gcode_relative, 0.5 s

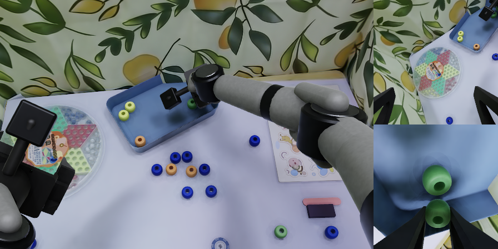R 589 -75 36, 30 -12 -95, 93 26 26, 26. L 282 239 368, 80 -2 -59, -34 -83 -43, 89. Camera 12 48 827, 53 -7 -85, -13 -99 0

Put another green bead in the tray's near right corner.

T1 G91 G1 X0.0 Y0.3 Z-9.6 A0.0 B0.0 C0.0 S0.0
